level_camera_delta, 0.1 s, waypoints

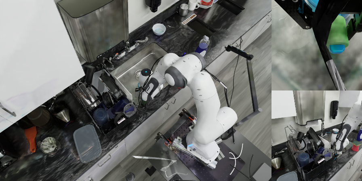R 63 1446 707, -1 100 -2, 99 1 -16, 40. Camera 1354, 0 89 46, 100 0 0

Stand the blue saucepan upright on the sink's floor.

R498507499503499499460
